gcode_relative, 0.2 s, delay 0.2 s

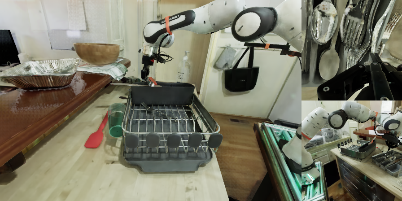R 768 -144 93, 6 28 -96, -22 94 26, 2. Camera 387 614 397, 36 -82 -44, -91 -41 3

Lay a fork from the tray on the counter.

G91 G1 X-3.8 Y4.5 Z11.9 A0.5 B0.1 C1.4 S0.0
